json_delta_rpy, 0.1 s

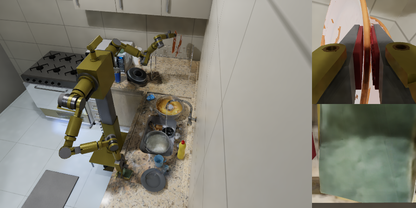R 368 -580 177, 9 0 -100, -1 -100 0, 82. L 558 710 736, 37 88 -31, 89 -23 40, 6. Camera 763 -1246 1634, -15 71 -69, 98 20 0

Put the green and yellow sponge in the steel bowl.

{"right": {"position": {"x": 1.0, "y": -0.5, "z": -2.5}, "grip": 1.00}, "left": {"position": {"x": 0.1, "y": 0.3, "z": -10.1}, "grip": 0.00}}
